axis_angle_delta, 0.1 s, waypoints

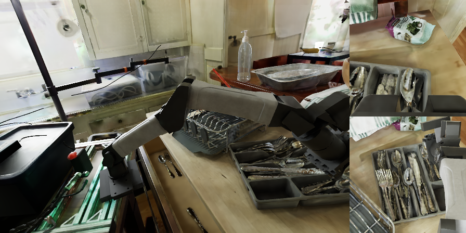R 525 -368 70, 72 -21 -66, -27 -96 1, 7. Camera 51 -532 444, 30 85 -43, 92 -38 -11

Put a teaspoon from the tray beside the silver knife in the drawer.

position: -0.3 2.0 5.4; rotation: 0.40 0.64 -0.66 0.9; gripper: 0.0
